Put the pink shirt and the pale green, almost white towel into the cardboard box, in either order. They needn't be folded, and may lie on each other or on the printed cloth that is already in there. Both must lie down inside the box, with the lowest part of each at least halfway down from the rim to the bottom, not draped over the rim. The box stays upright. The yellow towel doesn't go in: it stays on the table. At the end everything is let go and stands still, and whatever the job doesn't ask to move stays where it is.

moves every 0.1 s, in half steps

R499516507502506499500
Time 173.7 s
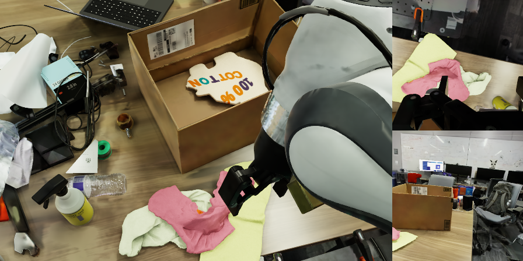C560 R521639296483596476413474458087e608567219

R498532514501512497500
R494576534505530496500
R491612551506546493500
R488644561507558490500
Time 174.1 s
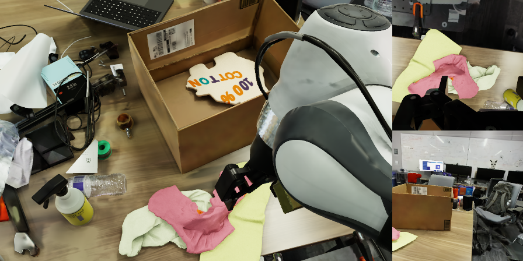C560 R521649301482597481408477469087e605566220

R487660563507564490500
R487664566507566490500
R487662566507568490500
R486662568507568490500
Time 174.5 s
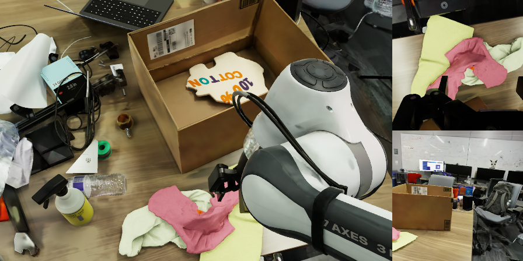C560 R520674311483598491401483499087e596563228

R484662569507568490500
R481662568507568490500
R481664568505568491500
R480654567505562491500
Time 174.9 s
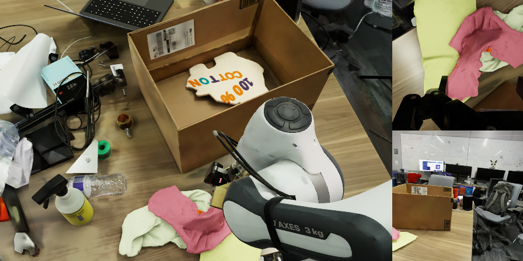C560 R519697321488599502406488532087e585561247

R478646561504558494500
R474612548501546497500
R471582538499534503500
R473546528497522504500
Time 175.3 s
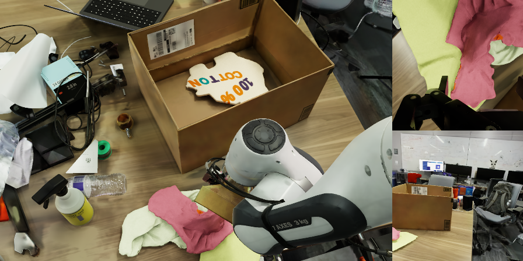C560 R518714326492600505414490551087e580564269

R480520523499514503500
R484504518501508502500
R487496515
R492496512
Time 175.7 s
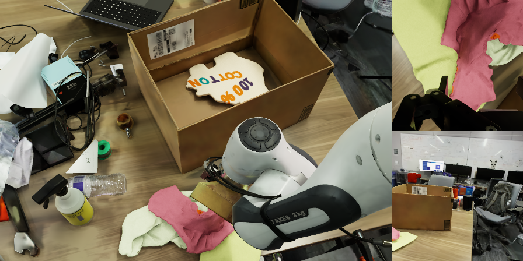C560 R517716328491600505416490554087e579566274

R493496510
R494498507
R495500504
hold
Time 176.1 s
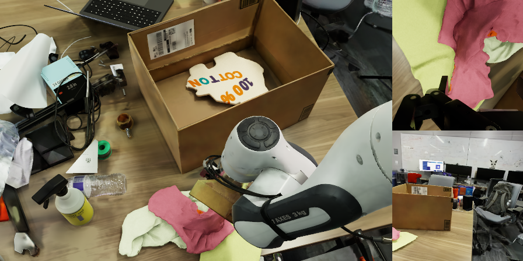C560 R516715329491599506417490555087e579566274

hold
hold
hold
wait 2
R501514502
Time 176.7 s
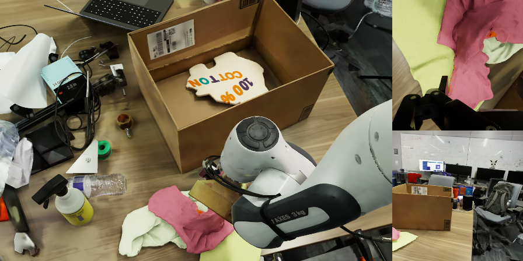C560 R516716329491599506417490555087e579566275

R502528504
R500568504
R496600506
R492614506
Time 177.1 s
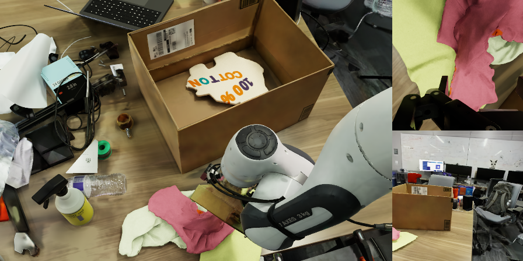C560 R517724330492599507417489554087e576570281

R486616504
R484600508
R482582508
R485562509
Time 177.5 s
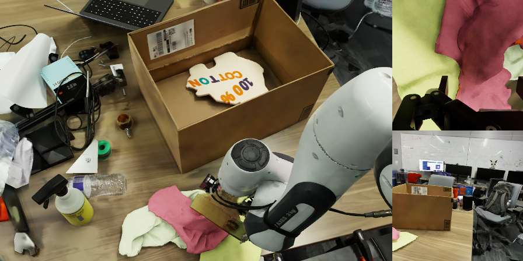C560 R516738330492600505417490555087e567579292

R486548509
R491528509
R493514508
R494504505501502502460
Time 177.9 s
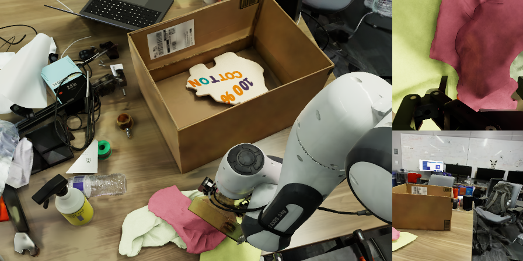C560 R515744330492600505417490555086e563583295

R495498504501502502460
R496496502501500502460
R496496502500500500460
R498498501500500500460
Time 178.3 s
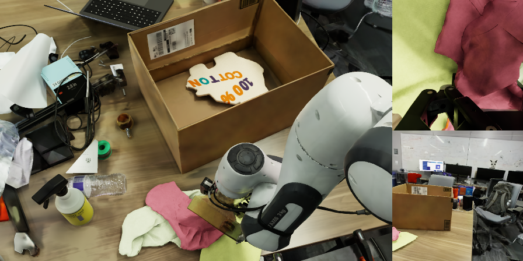C560 R515743331491599506417490555063e563583295

R499498498500500500460
R499498498500500500460
R499498498500500500460
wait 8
R502484499
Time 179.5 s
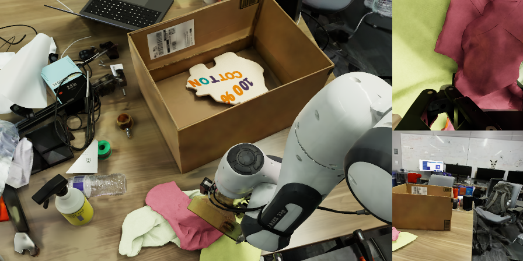C560 R515743331491599506417490555062e563583295

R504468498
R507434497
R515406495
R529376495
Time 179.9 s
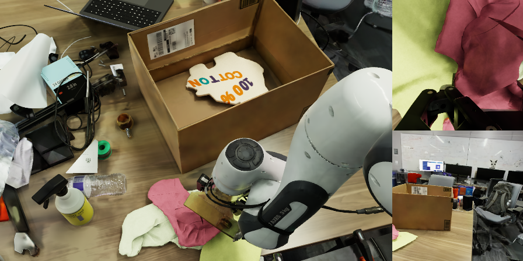C560 R512736331489599506418488555062e568579291

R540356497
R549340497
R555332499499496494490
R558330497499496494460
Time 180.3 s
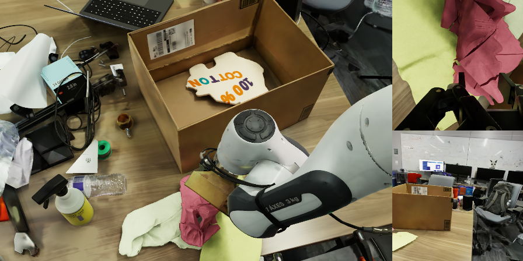C560 R514714334489599506419488557044e579567276

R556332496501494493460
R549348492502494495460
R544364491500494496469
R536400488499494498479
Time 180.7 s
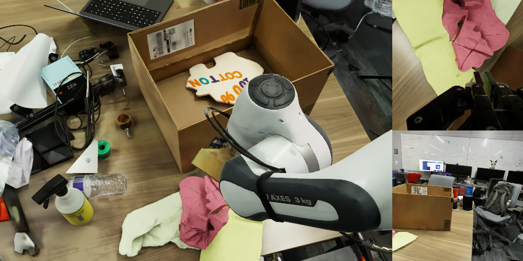C560 R519691335491599508418489557006e583561253

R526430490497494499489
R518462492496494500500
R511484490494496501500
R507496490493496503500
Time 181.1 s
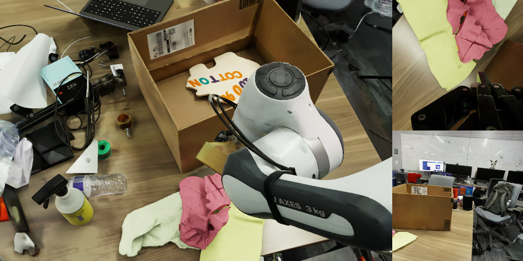C560 R521684335493599509418489556000e584561244

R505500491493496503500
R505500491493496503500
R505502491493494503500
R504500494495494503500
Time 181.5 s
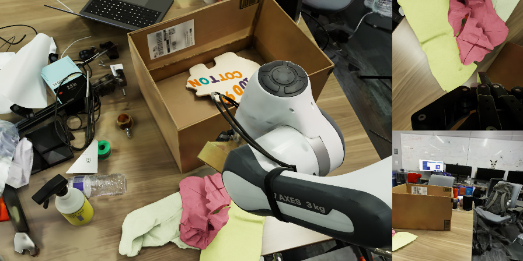C560 R521685334492599507418489556000e584561244

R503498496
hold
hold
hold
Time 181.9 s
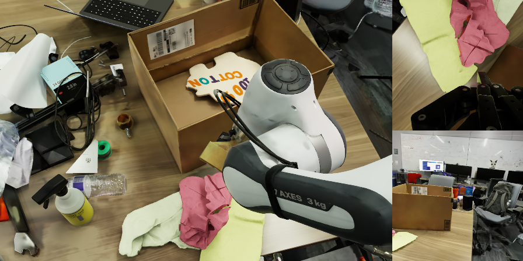C560 R521684334491599506417490555000e585561244

hold
hold
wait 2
R487510491499506498540
R476518482497510499540
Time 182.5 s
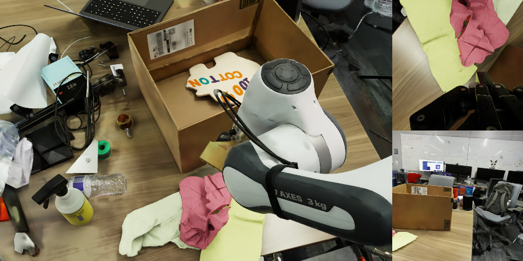C560 R521684334491599506417490555008e584561244

R455536466496520497540
R440550451496528495540
R428560445497532495540
R424564451499532494540
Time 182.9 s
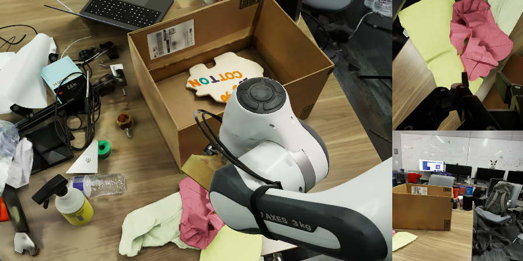C560 R514690325495600503424494564046e582561246

R434556467500528496540
R443546478499524498537
R458530495501516502528
R469520505502510504518
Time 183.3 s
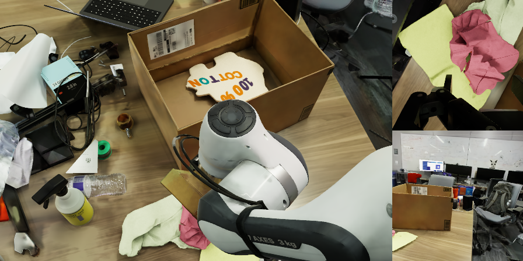C560 R509695320498600502430497571083e580561252

R478512510504506503509
R481508511504506503500
R482508508505504502500
R482508508505504502500
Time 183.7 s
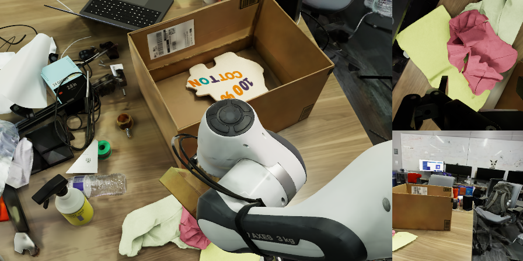C560 R508695321497600503431496572087e580562253

R485508505
R490506502
R495504503
hold
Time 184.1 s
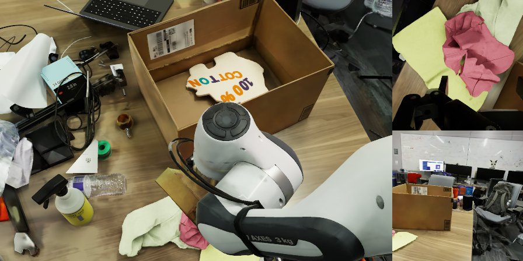C560 R506697321496600504432495573087e580562255

hold
hold
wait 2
R506516493
R509536487
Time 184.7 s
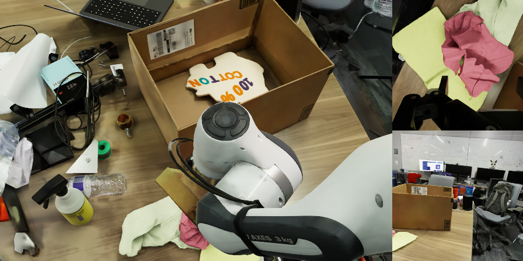C560 R506697321496600504432495573087e579562257

R517584470499500498500
R525628455496500497500
R523654454
R515662462492500502500
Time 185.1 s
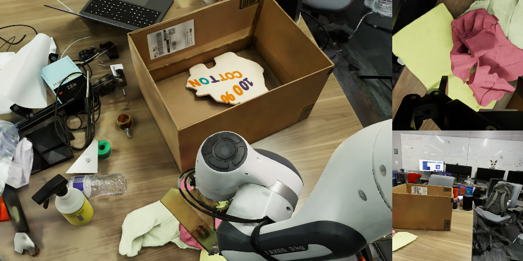C560 R509712318499600507431494572087e578565268

R506640475490502502500
R500618485490502502500
R492588493494502501500
R489568501
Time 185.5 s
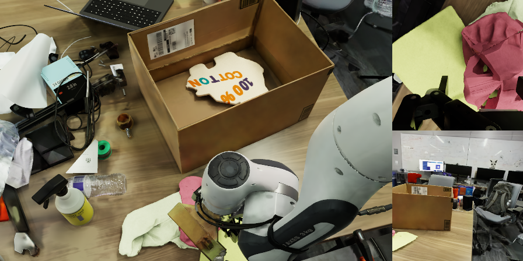C560 R510729315497600502432497573087e574572286

R490542502
R495524503
R499512503502500499460
R502508499501500497460
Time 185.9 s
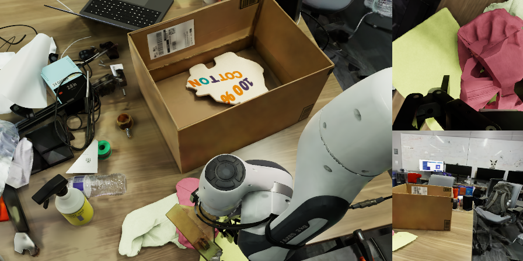C560 R508732316496600502432496573079e572575289

R504508498501498497460
R507510492498498496460
R512512488498498496460
R517512485498500496460
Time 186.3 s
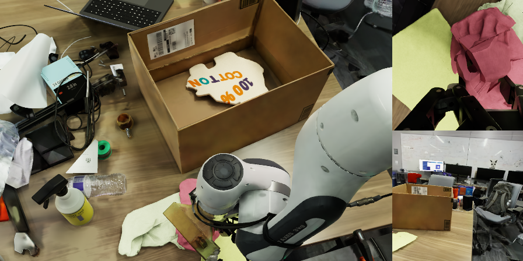C560 R507731317496600504432495573047e571575289

R518512487498500496460
R518512487498500496460
R518512487496500495460
R521512488496500495460
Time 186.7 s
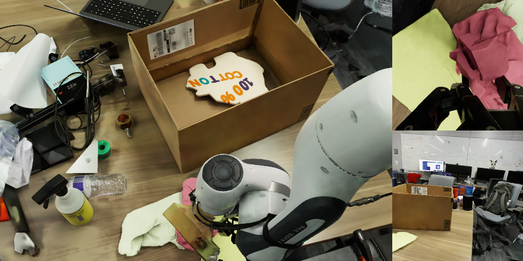C560 R506731317496600504431494573040e571575289

R521512488496502495460
R521512488496502495461
R521512488496502495462
R521512488496502495463
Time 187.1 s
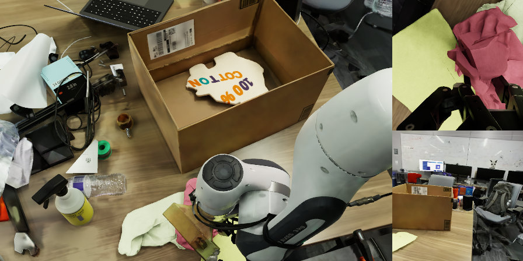C560 R506731317496600504431494573036e571575289

R521512488496502495464
R521512488
R521512488
R521512488
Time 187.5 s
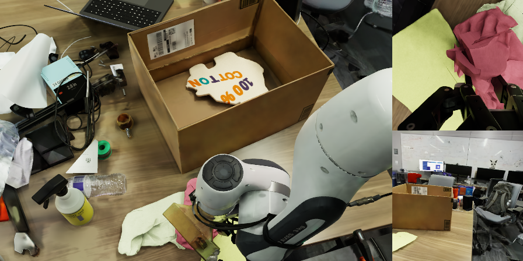C560 R506731317496600504431494573033e571575289

R521512488496502495466
R521512488496502495468
R521512488496502495468
R521512488496500495468
R521512488
R521512488
R521512488
R521512488
R521512488
R521512488
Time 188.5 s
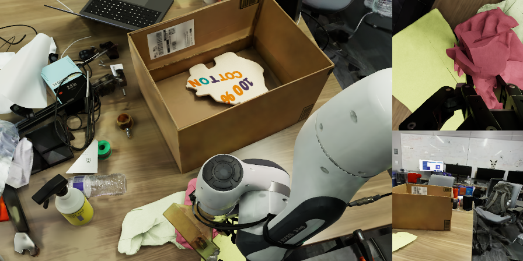C560 R506731317496600504431494573031e571575289

R521512488
R521512488
R521512488
R521512488
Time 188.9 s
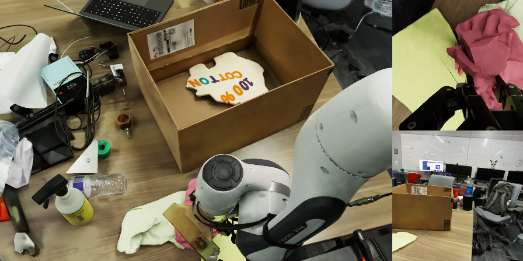C560 R506731317496600504432494573030e571575289

R521512488
R520512486
R520512486
R520512486
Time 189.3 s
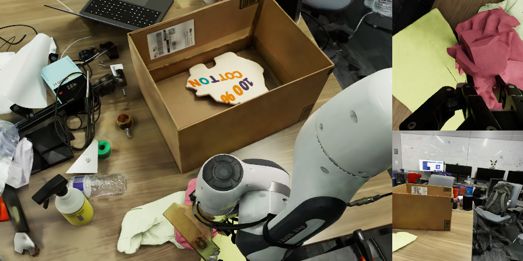C560 R506731317496600504432494573030e571575289

R520512486
R520512486
R520512486
R520512486
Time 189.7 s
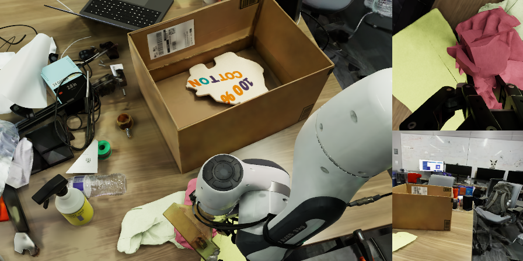C560 R506731317496600504432494573029e571575289

R520512486
R520512486
R520512486
R520512486
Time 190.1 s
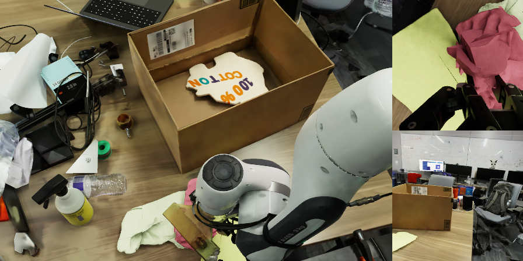C560 R506731317496600504432494573029e571575289

R520512486
R520512486
R520512486
R520512486
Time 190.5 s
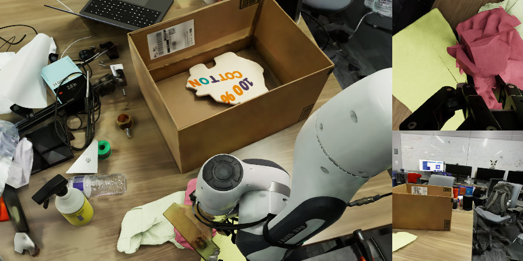C560 R506731317496600504432494573029e571575289

R520512486
R520512486
R520512486
R520512486496500495536
R520512486496500495536
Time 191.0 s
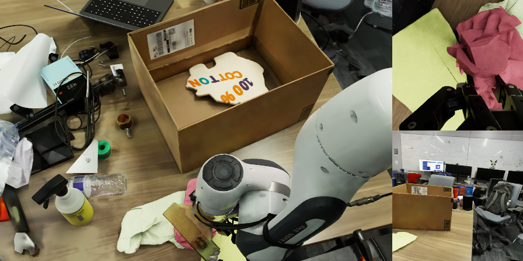C560 R506731317496600504432494573034e571575289

R520512486496500495536
R520512486496500495527
R520512486496500495517
R518510487496500495508
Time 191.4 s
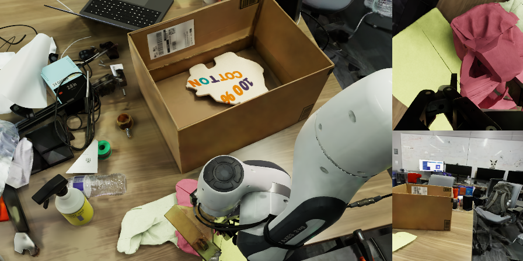C560 R508733315497600502432496573066e571576289

R511504495
R504496505
R502492508
R499492507
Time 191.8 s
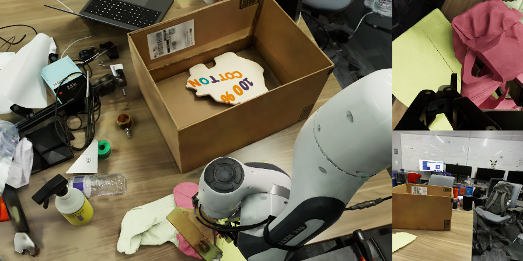C560 R509734314498600501432498573066e570576290

R499492507
R499492507
R499492507
R499476507503500501505
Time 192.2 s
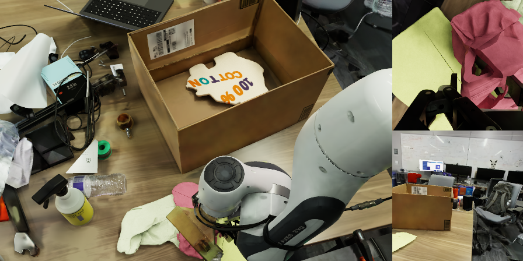C560 R509733315498600501432498573066e571575289

R498464505503500501505
R500426504503500501517
R503396501502500499512
R517370512503496501516
